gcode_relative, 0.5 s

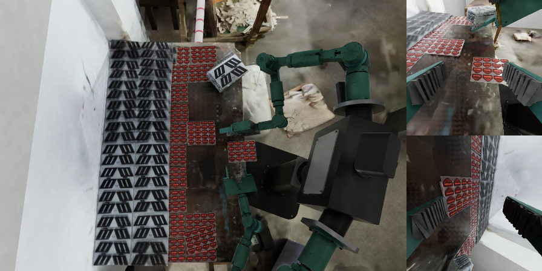R 405 -79 149, 80 34 -50, 46 19 87, 80. L 298 80 129, 40 -76 -51, -88 -47 1, 80. Camera 408 244 1471, 8 -20 -98, -94 -34 0

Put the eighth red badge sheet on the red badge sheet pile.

T1 G91 G1 X-12.2 Y1.4 Z-7.8 A-0.1 B-0.1 C0.2 S80.0
T2 G91 G1 X0.9 Y1.9 Z0.9 A0.1 B-0.1 C0.0 S80.0
